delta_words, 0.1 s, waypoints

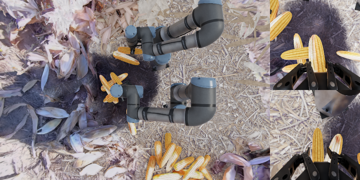R -1 1420 389, 5 99 -12, -8 -11 -99, 67. L -99 1341 47, 0 100 0, 43 0 -90, 47. Camera 1469, 1 100 5, 100 -1 0

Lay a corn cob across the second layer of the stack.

R right 2 down 15 near 1 tipnear 1 cw 1 close 1 L right 1 down 4 tipaway 0 close 40
